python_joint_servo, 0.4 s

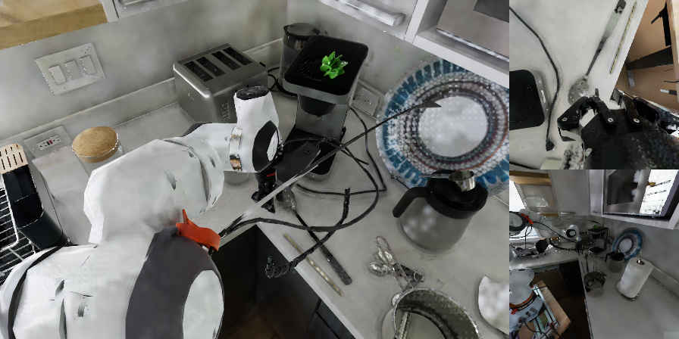R joints 58 23 -52 -109 7 120 -72, 595 73 80, -3 -21 -98, -97 25 -2, 40. Camera 92 -54 802, 62 23 -75, 35 -94 0
arm.servo_j([1.021, 0.396, -0.910, -1.895, 0.129, 2.098, -1.251])
arm.gripper.move(0.040)

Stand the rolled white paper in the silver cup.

arm.servo_j([1.123, 0.276, -0.849, -1.991, -0.004, 2.169, -1.390])
